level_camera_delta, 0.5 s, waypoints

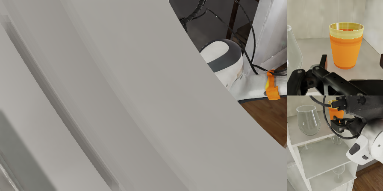R -37 619 737, -52 11 84, 85 0 53, 88. Camera 931, 0 77 63, 100 0 0

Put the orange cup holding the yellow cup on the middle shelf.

R450501559501497500501
